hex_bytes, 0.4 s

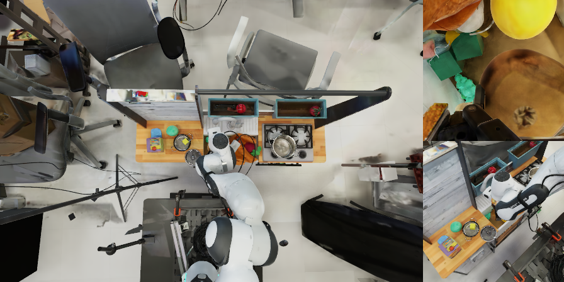R 15 1199 87, -7 100 0, -55 -4 -84, 67. Camera 1308, 0 99 10, 100 0 0

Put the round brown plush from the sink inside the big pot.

AB25EA58282D81295E5CD
